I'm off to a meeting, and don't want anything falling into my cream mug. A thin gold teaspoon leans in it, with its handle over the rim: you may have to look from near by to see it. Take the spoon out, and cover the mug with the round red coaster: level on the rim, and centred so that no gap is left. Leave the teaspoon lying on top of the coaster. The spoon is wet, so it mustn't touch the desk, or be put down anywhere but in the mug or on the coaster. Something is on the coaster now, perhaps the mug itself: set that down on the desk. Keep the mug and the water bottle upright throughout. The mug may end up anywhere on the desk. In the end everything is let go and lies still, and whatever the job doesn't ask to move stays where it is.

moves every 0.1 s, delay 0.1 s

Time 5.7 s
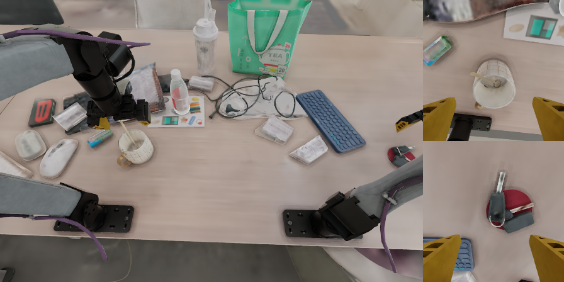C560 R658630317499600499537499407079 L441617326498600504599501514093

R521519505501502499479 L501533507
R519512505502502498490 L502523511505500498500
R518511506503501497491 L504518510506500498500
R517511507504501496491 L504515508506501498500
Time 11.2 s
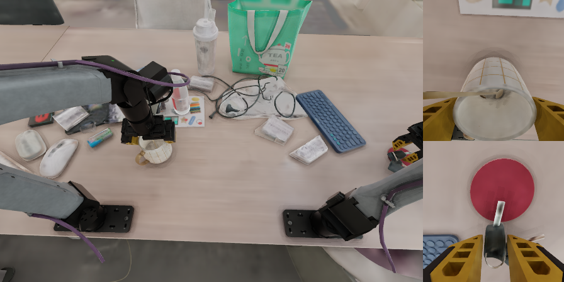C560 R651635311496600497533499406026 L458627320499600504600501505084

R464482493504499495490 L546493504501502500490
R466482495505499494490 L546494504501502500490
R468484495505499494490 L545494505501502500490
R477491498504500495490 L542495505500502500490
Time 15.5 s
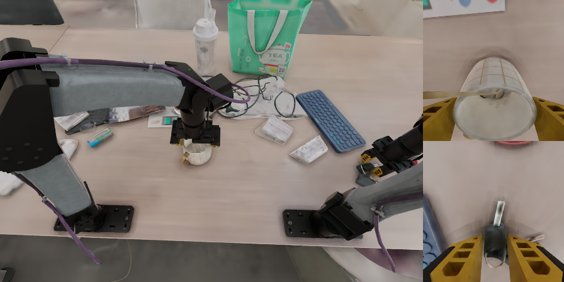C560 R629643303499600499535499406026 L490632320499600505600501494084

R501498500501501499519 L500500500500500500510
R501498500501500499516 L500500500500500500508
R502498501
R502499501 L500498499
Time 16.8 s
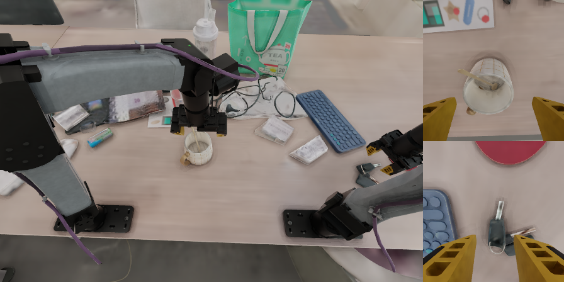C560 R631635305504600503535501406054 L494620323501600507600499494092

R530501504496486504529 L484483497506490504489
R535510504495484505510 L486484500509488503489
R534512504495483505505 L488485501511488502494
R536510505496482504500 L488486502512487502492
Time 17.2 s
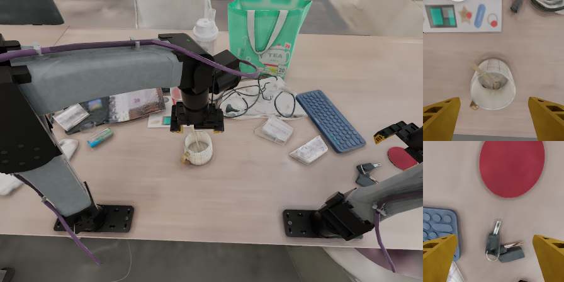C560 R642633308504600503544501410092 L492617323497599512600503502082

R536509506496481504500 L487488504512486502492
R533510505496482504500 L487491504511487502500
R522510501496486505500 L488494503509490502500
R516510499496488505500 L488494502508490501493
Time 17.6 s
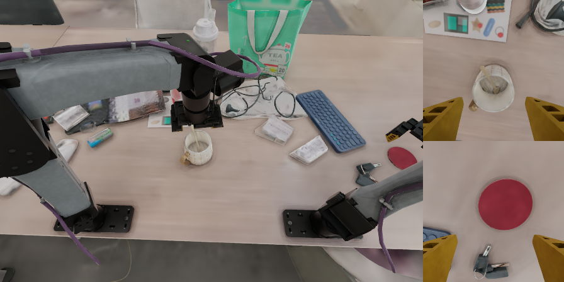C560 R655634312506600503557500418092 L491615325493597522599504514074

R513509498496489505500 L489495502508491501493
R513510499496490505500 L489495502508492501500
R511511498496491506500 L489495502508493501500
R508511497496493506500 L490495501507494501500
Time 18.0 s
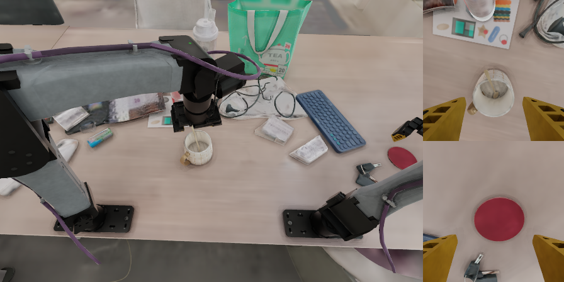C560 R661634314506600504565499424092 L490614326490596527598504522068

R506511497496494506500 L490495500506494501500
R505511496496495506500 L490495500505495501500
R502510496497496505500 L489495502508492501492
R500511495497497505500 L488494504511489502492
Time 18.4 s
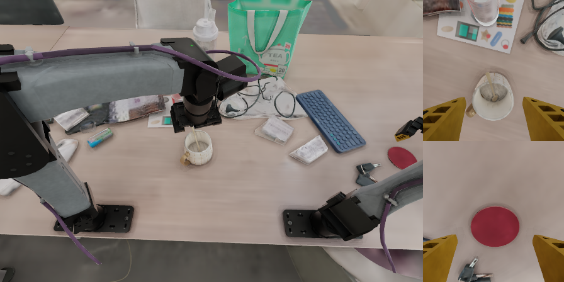C560 R664635315506600503569499427092 L489614327488594531596503527066

R498510494497498506500 L488495504511489502500
R497510495497499506500 L488496503508492502500
R497510495497499506500 L489498501505494502500
R497510495497499505500 L490499500504497502500
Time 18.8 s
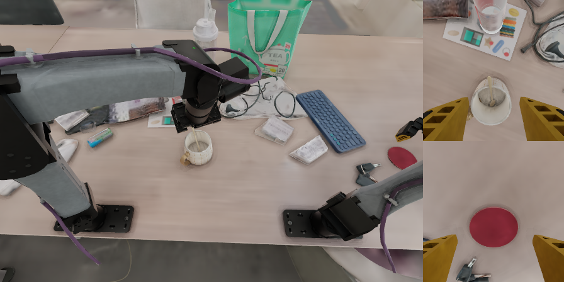C560 R665635314506600503570498428092 L489613328485592537594501534060

R497509496497499505500 L490499499502498502500
R497506497498500503500 L491500498
R499502499 L491500498
L492500498
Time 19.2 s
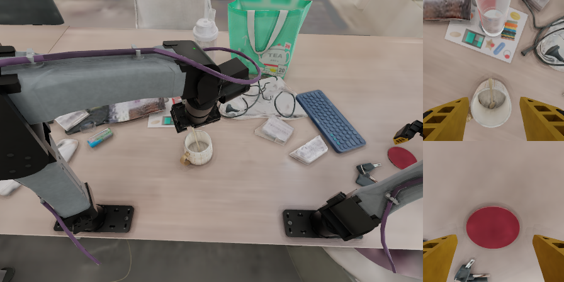C560 R664638313501600501570500429092 L488613329483591538593501537060

L494498498
L497496499
L498496500
L499498499
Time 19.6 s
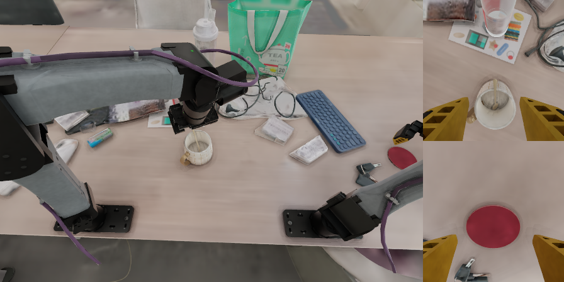C560 R664638313501600500570500429092 L486613328482590539593502537060

hold
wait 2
R502506503 L499509502500499500500
R503512505 L499516505
R503512505 L500515506
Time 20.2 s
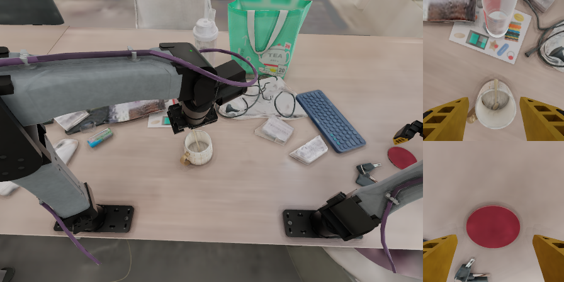C560 R664638313500600500570500429092 L486614328482590539593502537060

R503513506 L502514509501498499486
R504511506 L503513510501499498486
R505511506502500497500 L502516510501499499493
R504511505 L501514510
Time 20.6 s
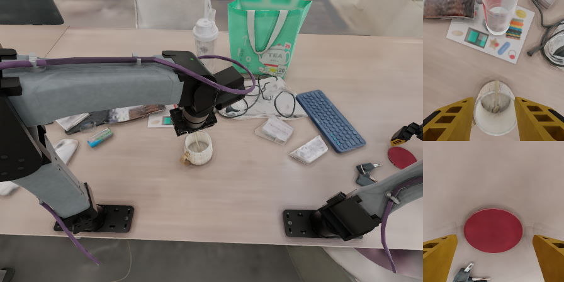C560 R664640313499600499570500429092 L486617328482590539593502537047

R502510505 L501512511500499500487
R500509504 L500513511500499500487
R499508503 L499516511499499501493
R499508503 L498518510
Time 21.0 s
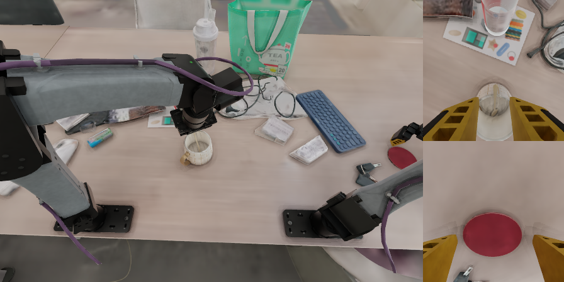C560 R665641314500600500570500429092 L486618329483590540592500538034

R499508503 L499517510
R499507502 L500516508
R499505501 L500514507
R499503501 L500513506
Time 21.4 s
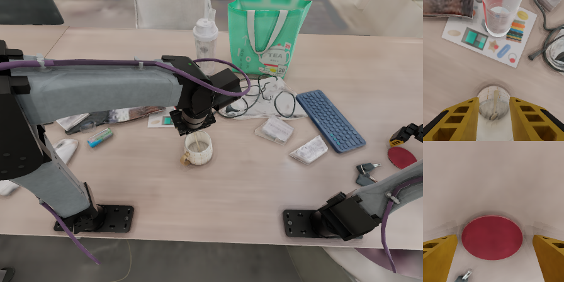C560 R665642314501600501570500429092 L485620330484590540592499540034

R499502501 L500513506498501503500
L499513506498501503500
L500513506498501503500
L500511505
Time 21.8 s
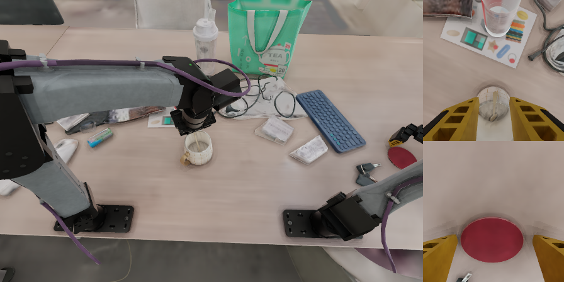C560 R665643314502600501570499428092 L485621331483590540592500540034

L500506503
L501502501
hold
hold
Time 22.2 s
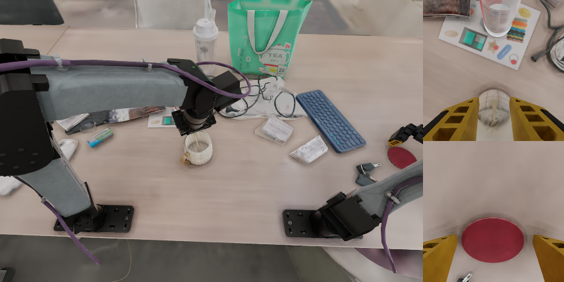C560 R665643314501600501570500428092 L485623332482590539592502539034

hold
R499502501 L500500500500500500466
R497505501 L500500500500500500466
R497507502 L500500500500500500487
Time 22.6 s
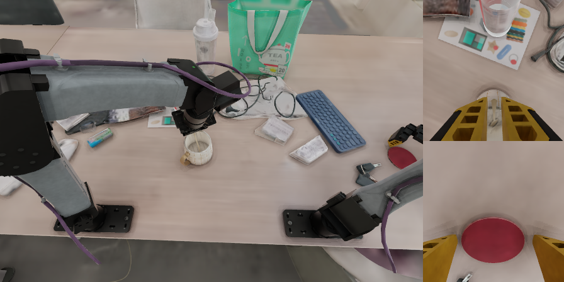C560 R665643314501600501570500428092 L485623332482590539592502539009

R497508502 L500500500500500499494
R500505503 L500500500500500499494
R500504502 L500500499500500500494
R500504502 L500489499
R500504502 L500478499
R500504502500500500478 L498464504494500497494
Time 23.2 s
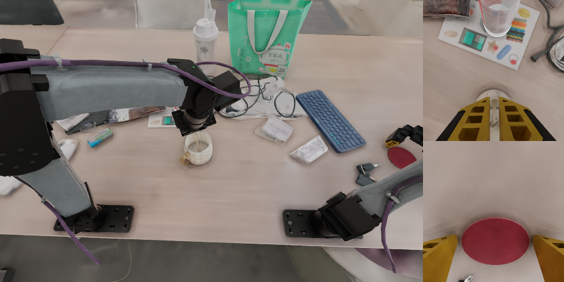C560 R664645314500600500570500429092 L485623332482590539592502539006

R500504502500500500478 L496452509489500494494
R500504501500500500485 L494456508487500494494
R500504501500500500485 L491460504483501495494
R500504501500500500485 L491465499479504496494
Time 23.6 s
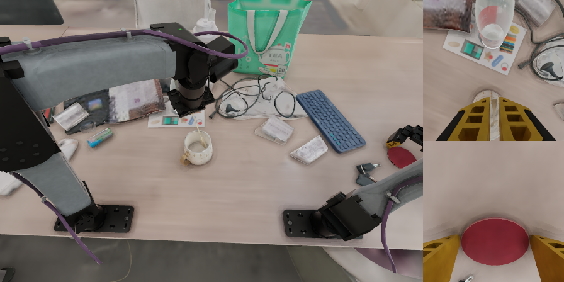C560 R664645314500600500570500429086 L485610339487593535591497541006

R500504501 L493468498479504496494
R500494501 L487482482481497494494
R500483501 L481496463482491492494
R494470502 L477505451482486490494
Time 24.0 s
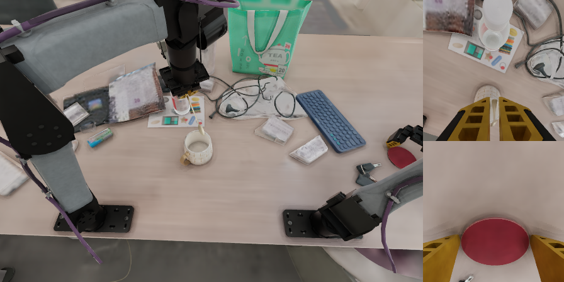C560 R664645314500600500570500428085 L482603342492597521590498543006

R490456504 L476500449485481487494
R491456503 L486490465491483487494
R486448502 L491489471494483486494
R480441501502500497490 L493494472493482486494
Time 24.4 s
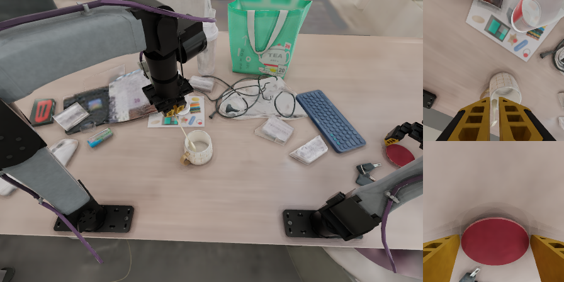C560 R661642316498600499570500429085 L474607330495600506584501555006

R478441500502500497490 L490497471492482488494
R468449498502497498490 L492494473494482487494
R460461495501494499490 L494493474495482486494
R451470492500492500490 L493495472494482486494
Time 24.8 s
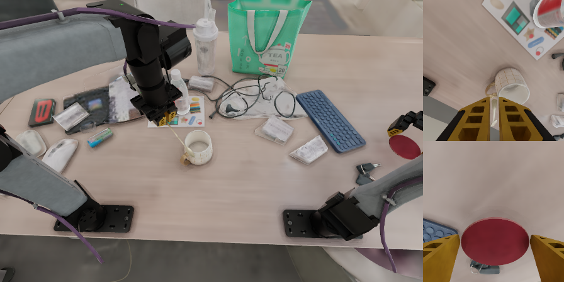C560 R655631318501600501572500431085 L469609323501600499575500566006

R462475492500494500490 L497493479495486488494
R465476493501494499490 L498494480495486488494
R464478493501494499490 L497495479495486488494
R456479493501493499490 L493497474493484488494
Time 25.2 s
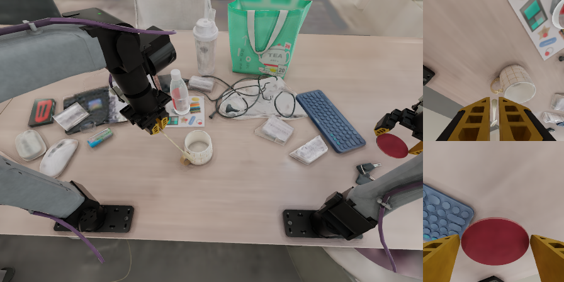C560 R642629318499600499577500437085 L465610317509599495566498576006

R467479497502495498490 L496494479495487489494
R468479497502495497490 L497494479495486489494
R466481495502495498490 L497496478494485488494
R458482493502494498490 L493497474493484487494
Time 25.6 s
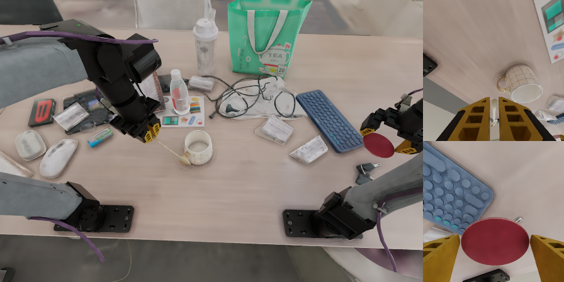C560 R631627318499600499582500443085 L461611312515599492557498582006

R468481496503495498490 L497495479495487489494
R469481495503496498490 L498494479495487489494
R466483495502496498490 L498496478494486488494
R458484492501494499490 L494498474492484488494
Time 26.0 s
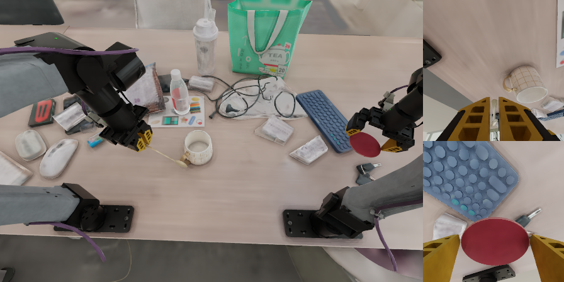C560 R618626318499600500586500449085 L457612306523597490545499589006

R467483494502495498490 L497496478494487489494
R469483492501496499490 L503493485495492491494
R465485490501496499490 L506492490496495493494
R457486489500495499490 L506493492496497494494
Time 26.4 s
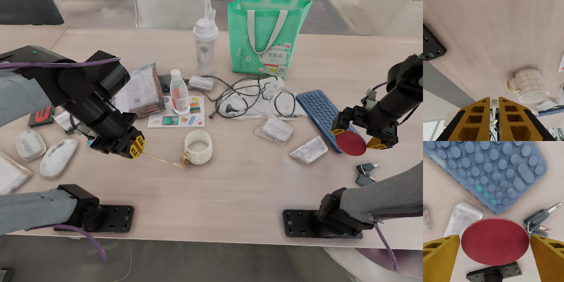C560 R607625319500600501590500457085 L454613302529595489536500593006

R467486489500496499490 L506494492497497495494
R470485489500498499490 L505494492497497495494
R468486489500498499490 L504494493498498496494
R459486488499495499490 L502496494498499497494
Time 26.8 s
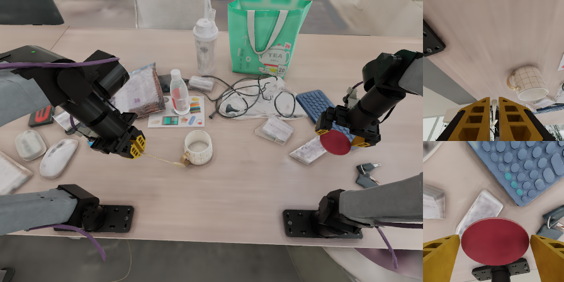C560 R596624319500600502593500463085 L455613301532594488534500594006

R469486488500497499490 L501498495
R472487487500498499490 L500499496
R470487487500498499490 L499500497
R462487488500496499490 L499500498
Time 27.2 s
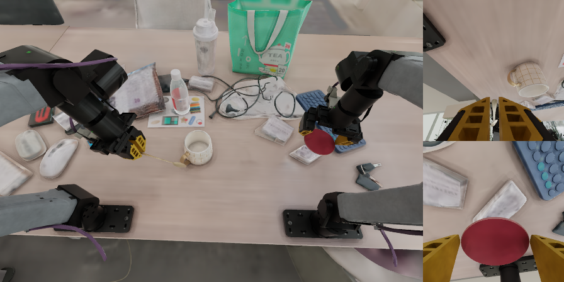C560 R582623319500600501596500471085 L456612300535593487533500594006

R472487489
R475487489500499499490
R472486490500498499490
R464485491501495499490
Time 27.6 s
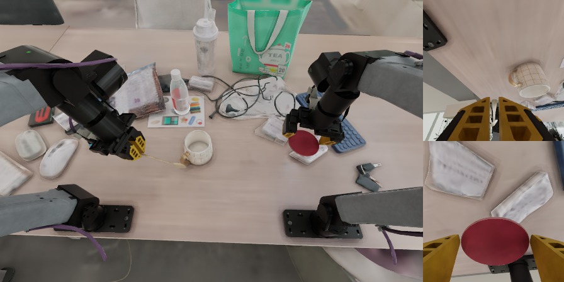C560 R570623318500600500598500478085 L456612300535593487533501594006

R474485494501497499490
R475484497501499499490
R471484499501498499490
R462484498501495499490
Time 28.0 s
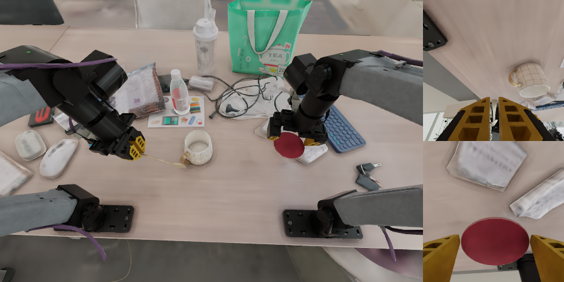C560 R560622317500600500599500485085 L456612300535593487533501594006

R473484499501497499490
R475484499501498499490
R472484500501498499490
R463484499501495499490
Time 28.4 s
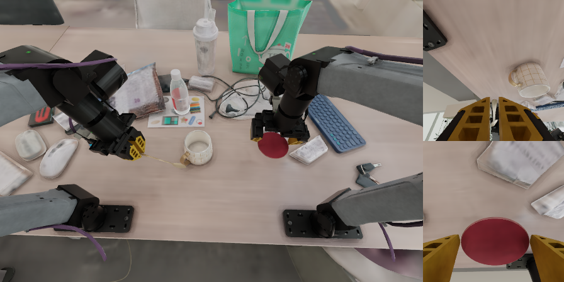C560 R546621317500600500600500493085 L456612300535593487533501594006

R473485499501497499490
R475485499501497499490
R472484499501497499490
R464483500502495500490
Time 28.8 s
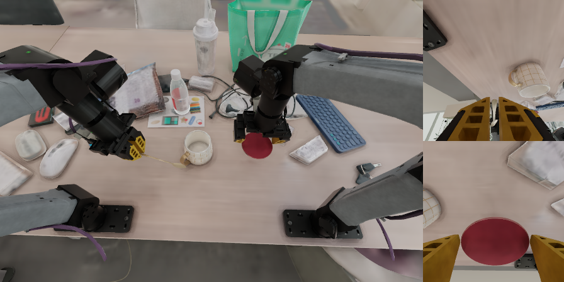C560 R534621316500600500600500500085 L456612300535593487533501594006

R473485499502496499490
R475485499501496499490
R472484501501496499490
R465483501501494499490
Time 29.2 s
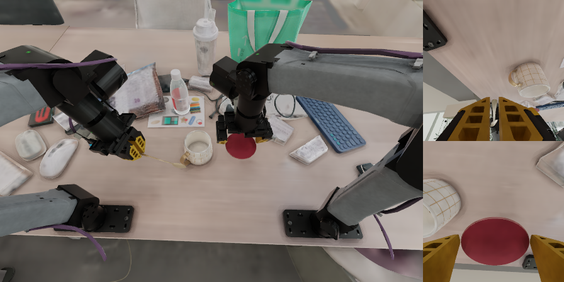C560 R522620316499600500600501507085 L456612300535593487533501594006

R475485499501495499490
R476485498501495498490
R475484499500495498490
R470484501501495499490
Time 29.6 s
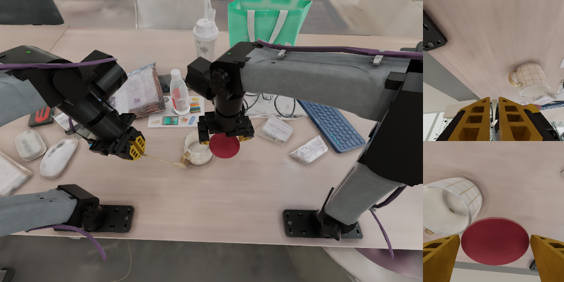C560 R510620316499600500599501514085 L456612300535593487533501594006

R476485498501495498490
R484486498500496498490
R489485499500497498490
R491485500500497498490
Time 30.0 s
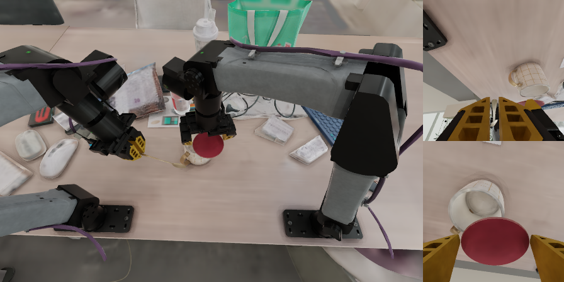C560 R499619317498600501598502520085 L456612300535593487533501594006

R493486499500497498490
R495486498500498498490
R497487498500498498490
R498486499500498498490
